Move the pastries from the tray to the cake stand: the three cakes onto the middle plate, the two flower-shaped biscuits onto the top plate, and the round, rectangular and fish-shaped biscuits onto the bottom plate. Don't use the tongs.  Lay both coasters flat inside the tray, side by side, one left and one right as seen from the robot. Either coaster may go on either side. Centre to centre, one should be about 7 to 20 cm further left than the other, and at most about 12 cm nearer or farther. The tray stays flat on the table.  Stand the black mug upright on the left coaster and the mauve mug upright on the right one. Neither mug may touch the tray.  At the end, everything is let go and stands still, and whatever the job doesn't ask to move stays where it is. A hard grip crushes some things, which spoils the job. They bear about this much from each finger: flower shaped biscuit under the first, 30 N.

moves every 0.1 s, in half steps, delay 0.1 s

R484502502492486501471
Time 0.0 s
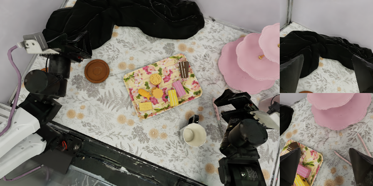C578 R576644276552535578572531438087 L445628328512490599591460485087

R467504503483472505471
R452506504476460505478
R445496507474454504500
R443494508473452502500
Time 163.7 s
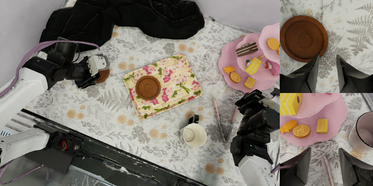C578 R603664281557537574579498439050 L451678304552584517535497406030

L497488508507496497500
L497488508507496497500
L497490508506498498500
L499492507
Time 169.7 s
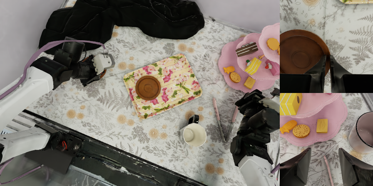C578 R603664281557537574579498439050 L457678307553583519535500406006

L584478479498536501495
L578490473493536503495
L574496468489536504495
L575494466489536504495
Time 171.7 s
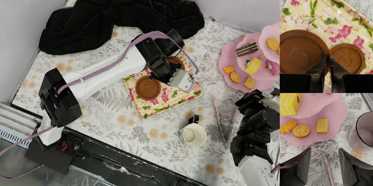C578 R603664281557537574579498439050 L525671297550582473444506418006

L524570462486526512495
L497568465484516513495
L491562471487510512495
L491554478488506507495
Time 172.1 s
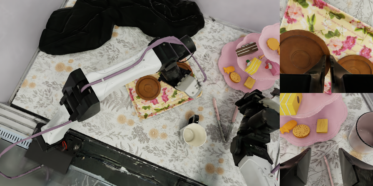C578 R603664281557537574579498439050 L531677294544583466434504425006

L491554478489504504495
L492558480489504504495
L494550481489502504495
L500540483490502502495
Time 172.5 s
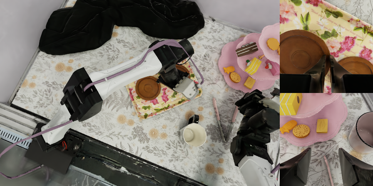C578 R603664281557537574579498439050 L530682294542584465433502425006

L500540483490502502495
L496546480489502504495
L494550481489502504495
L496548480489502504495
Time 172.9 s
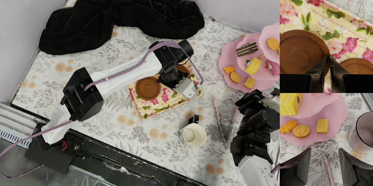C578 R603664281557537574579498439050 L530683294543583466433504426006

L494546479489502504495
L494542479489502504495
L494538479488502507495
L494534479488502507495
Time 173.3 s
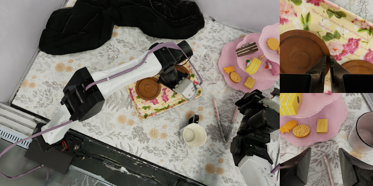C578 R603664281557537574579498439050 L530685294543583466433504426006

L494532479487502505495
L494530479489502504495
L494524481491502504495
L493518483493502505495
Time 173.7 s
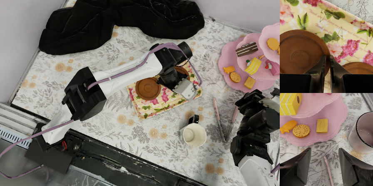C578 R603664281557537574579498439050 L530687293542583464433502426006

L496512491494500502495
L496508495
L496502500
hold
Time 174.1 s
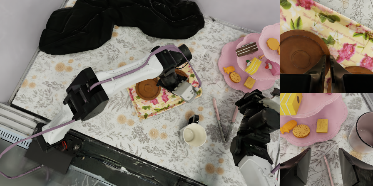C578 R603664281557537574579498439050 L530690291541582461432499426006

L501496504
L501496504
L501496504
L501496504
L501496502
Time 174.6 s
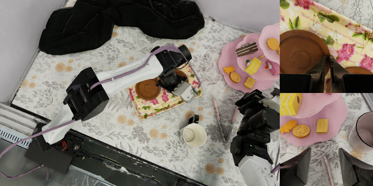C578 R603664281557537574579498439050 L530690291541582461432498427006

L501496502
L500496500
L501496502
R519494499490498508483 L500494500500500500525
R540490497481496516483 L500490500500500500525
R557484497472492522487 L500464500500500500522
R562490493465490527500 L498440501
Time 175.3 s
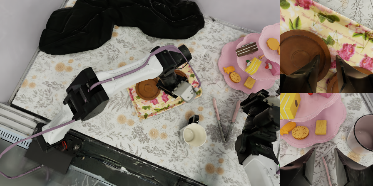C578 R607661282556539573579499439034 L530690291541582461432499427029

R549516487454486531500 L484422498500496500500
R538540483448482536500 L465418494501494502500
R533548476444482538500 L436424487499488503500
R534542471447482539500 L417424486499482503500
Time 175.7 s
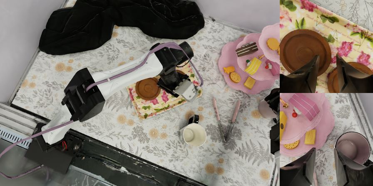C578 R620654283551553568580499441033 L529683290542582461433499426030

R515540473458486530500 L410426491501478502500
R494542474468488523500 L418430500503476497500
R474546474477490518500 L424438504507476495500
R477538481484494513500 L423448503505476496500
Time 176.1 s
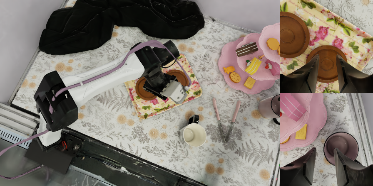C578 R626655281542567561583499444033 L515674286543582463439496421030

R486528491491496510500 L422450503506476498500
R490524496492496507500 L423448507506476498500
R494520496494496507500 L421448508506476500500
R496514500495498504500 L418452505506476500500
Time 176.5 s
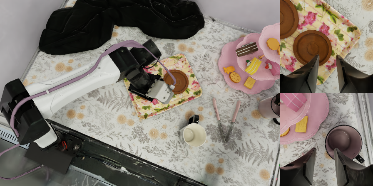C578 R623658279538571558584500445033 L503667285548582467447497415030

R498504501 L440466507507482501500
R501494504 L441472504506482504500
R503492503 L447478506504484505500
R503492503 L439484503503484507500
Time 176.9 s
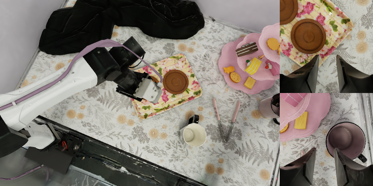C578 R623660279536574557584500446033 L495660284552581472453500412030

R503494501 L450486505503486507500
R503494501 L456486503503488507500
R503496501 L460490501501488508500
R503496501 L455496501501488508500
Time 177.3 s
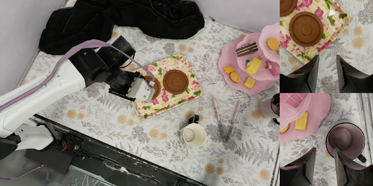C578 R623660279537573557584500446033 L490658284554580475457500410030

L456494503501488508500
L460492503503490507500
L465492503503490507500
L465496503501490508500
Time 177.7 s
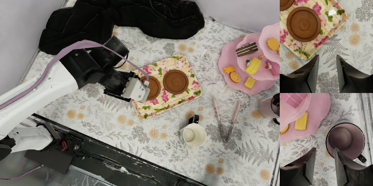C578 R623660279537573557584500446033 L486656283555580476460500408030

L462496502501490508500
L467498504501492508500
L474500504501494508500
L480502504501494508500
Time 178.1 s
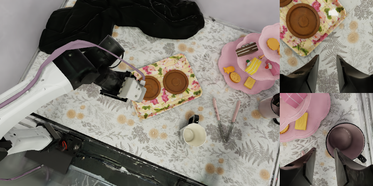C578 R623660279537573557584500446033 L484655283555580478462500407030

L480504504501494508500
L483504505501494508500
L483504505501494508500
L484504504501496508500
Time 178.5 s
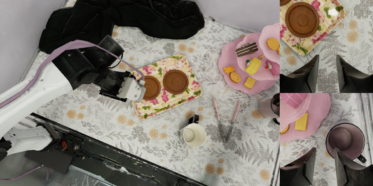C578 R623660279537573558584500446033 L483655283554581478463500407030

L488502503
L493500503
hold
hold
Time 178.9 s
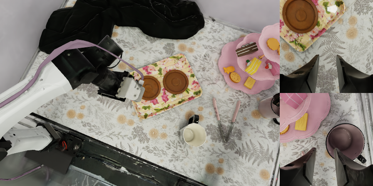C578 R623660279537573558584500446033 L481656283552583479464498407030

L503496501
L504496500
L504496500
L504496500
L504496500
L504496500
L504496500
L504496500
R507522508 L504496500
R514542514 L504496500
R514544514
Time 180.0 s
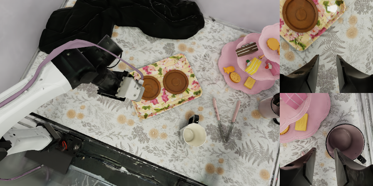C578 R623659280537572558584500446033 L481656284552583479465498406030

R513564512
R509572505495500504500
R505568502495500504500
R500572496493500505500
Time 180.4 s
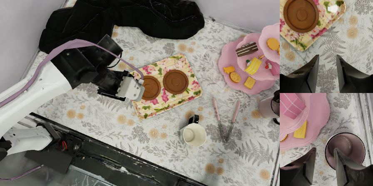C578 R626662283539570560584500446033 L481655284552583479465499406030

R497568493493500505500
R496566489493500505500
R493558488493500505500
R495556487491500506500
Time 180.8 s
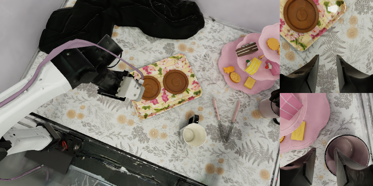C578 R627667284539570560584500446033 L481655284552583479465499406030

R494556490491500506500
R493560488491500506500
R492566486492500507500
R490562485492500507500
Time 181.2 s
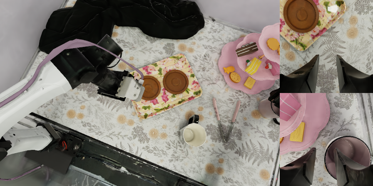C578 R627669284539569560584499446033 L481655284552583479465499406030

R492554486492500507500
R492546486491500506500
R492544486491500506500
R492544486492500507500
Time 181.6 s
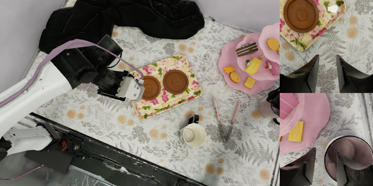C578 R627670284539569560584499446033 L481655284552583479465499406030

R490544485492500507500
R490542485492500507500
R494528490493500505500
R499510496
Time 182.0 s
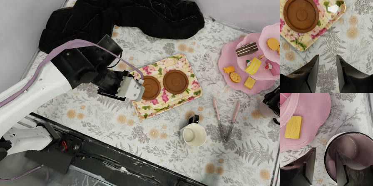C578 R626675282537572558584500446033 L481655284552583479465499406030

hold
R502494499
R502494499
R502494499
R501494502
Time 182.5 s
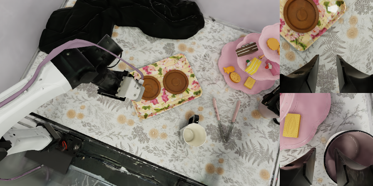C578 R626677282537573557584500446033 L481655284552583479465499406030

R501494502
R501494502
R501494502
R501496502
R501496502
R501496502500500500467
R501496502500500500467
R501494502502500499479
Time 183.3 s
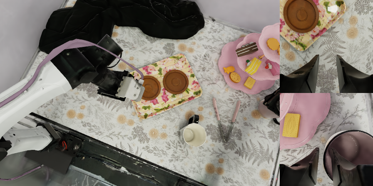C578 R626676282537573557584499446015 L481655284552583479465499407030

R497498503503498501494
R497498503503500501494
R497498503503500501494
R497498503
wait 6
R498474501
R497450499
R491426488
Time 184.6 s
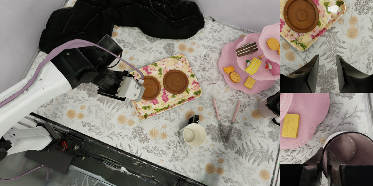C578 R626676282537573557584500446007 L481655284552583479465499407030

R487404479
R486384471503500492494
R490368470506500489494
R485372474507494486494
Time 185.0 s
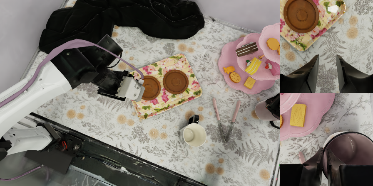C578 R621670278532577556585504447007 L481655284552583479465499407030

R475384475506488487494
R457408478504478488494
R441424483502468488494
R428434488502460488494
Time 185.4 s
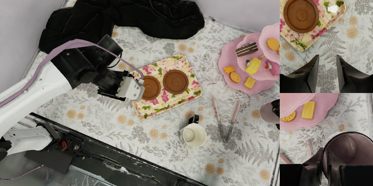C578 R616658275529575559587505451007 L481655284552583479465499407030

R417442492504452488494
R408452496502448488494
R406464497502446488494
R407474499500446489494
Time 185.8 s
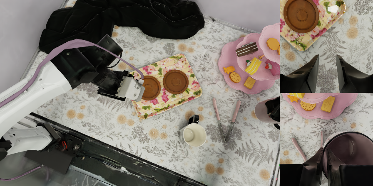C578 R603650274517573566595505470007 L481655284552583479465499407030

R408480500500444489494
R410486506501444491494
R409488510503442490494
R410494517504442490494
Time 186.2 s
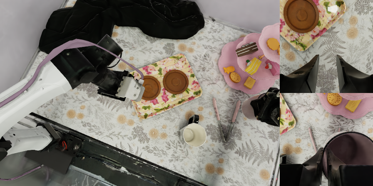C578 R589649275500574567600505494007 L481655284552583479465499407030

R409498521505440491494
R412502527507440491494
R413506530506438493494
R415514536506438493494
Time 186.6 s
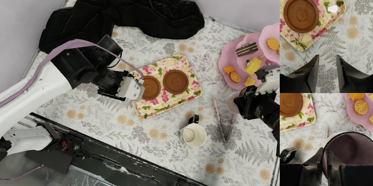C578 R574649278482573566598504521007 L481655284552583479465499407030

R415520540504438494494
R416514544506438493494
R418502548510436494494
R417496551513436495494
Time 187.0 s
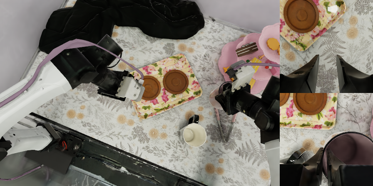C578 R561655282464575556588506547007 L481655284552583479465499407030

R416498549513436495494
R412504544511436496494
R410506540510436498494
R438500527510452498494
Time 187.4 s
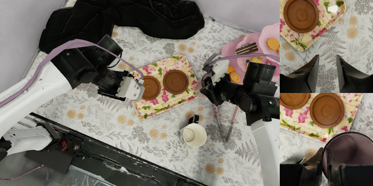C578 R548657289450574546571505570007 L481655284552583479465499407030

R443498525509454501494
R448496521508458499494
R445496524508458499494
R454496519509466501494
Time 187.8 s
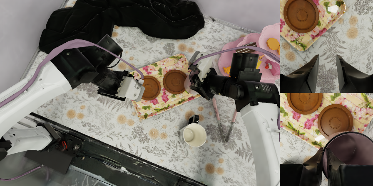C578 R540659293443574536557504582007 L481655284552583479465499407030

R456496509505468502494
R464494508505472502494
R468492513505474502494
R466494512505476502494
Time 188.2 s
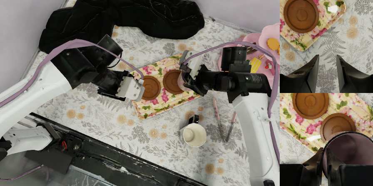C578 R535660295439573530547503588007 L481655284552583479465499407030

R466494507505476502494
R468494506503478503494
R471494507505478502494
R471492507505480502494
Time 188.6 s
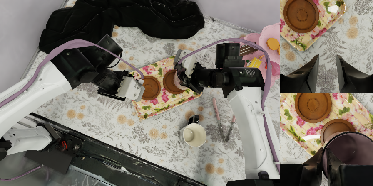C578 R532661296437574525540503592007 L481655284552583479465499407030

R476492505503482503494
R481490501504486505494
R486490501504488505494
R489490500504490505494
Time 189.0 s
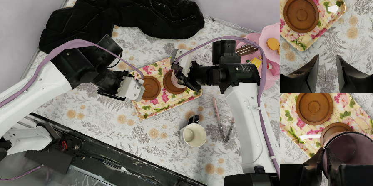C578 R530661297436574523536503593007 L481655284552583479465499407030

R489490500503492503494
R489490500503492503494
R489490500503494503494
R492492501503494503494
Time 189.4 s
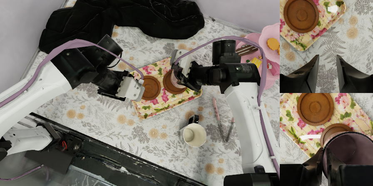C578 R529661297435573522534502594007 L481655284552583479464499407030

R494496500
R496498500
hold
hold
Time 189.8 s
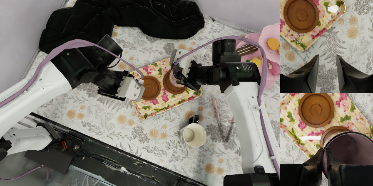C578 R528660297434572521532501595007 L481655284552583479464499407030

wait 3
R500524500
R497540499
R495548498
R497554497
R496548500
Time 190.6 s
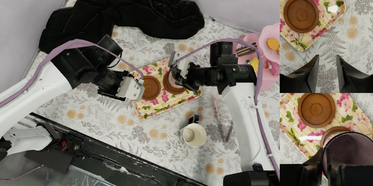C578 R528663296434572521532502595007 L481655284552583479464499407030

R499542503
R499540503
R500530500
R500528500
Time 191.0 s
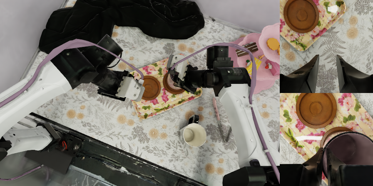C578 R527668296434572521531501595007 L481655284552583479464499407030

R500530500
R501534497
R500536496
R500532496
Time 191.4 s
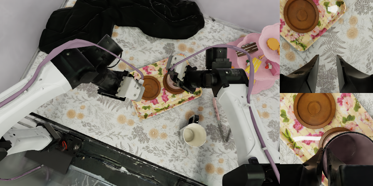C578 R527670297434572522531500595007 L481655284552583479464499407030

R500524496
R501518497
R500516496
R500516494
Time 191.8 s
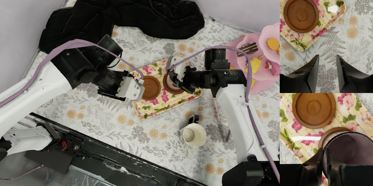C578 R527671297434572522531500595007 L481655284552583479464499407030

R500516494
R500514494
R501508497
hold
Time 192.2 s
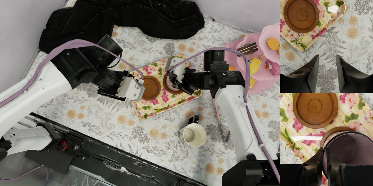C578 R527673296434572521532501595007 L481655284552583479464499407030

hold
hold
hold
hold
